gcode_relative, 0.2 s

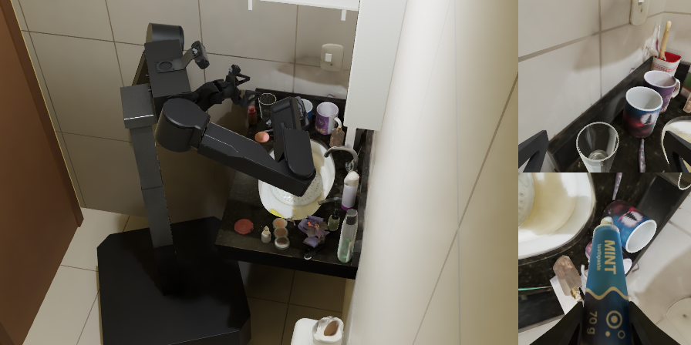R 541 14 205, 37 54 -76, -13 84 53, 35. L 417 220 190, 95 24 -20, 24 -97 0, 95. Base. Camera 49 -1542 1755, 14 65 -75, 98 -22 0

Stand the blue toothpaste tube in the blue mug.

T1 G91 G1 X5.5 Y26.2 Z5.0 A-3.3 B-5.2 C5.5 S24.5
T2 G91 G1 X0.0 Y0.0 Z0.0 A0.0 B0.0 C0.0 S94.7
